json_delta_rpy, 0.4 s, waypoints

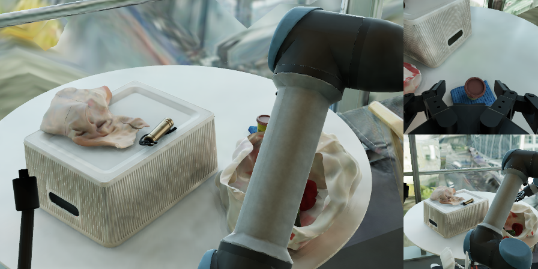R 749 -183 123, 29 73 -61, 93 -37 0, 80. Camera -566 323 939, 82 -19 -55, -23 -97 0

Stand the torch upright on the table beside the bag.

{"arm": {"position": {"x": -23.0, "y": 77.3, "z": 80.0}, "rotation": {"roll": -22.9, "pitch": 7.0, "yaw": -27.9}, "grip": 0.79}}
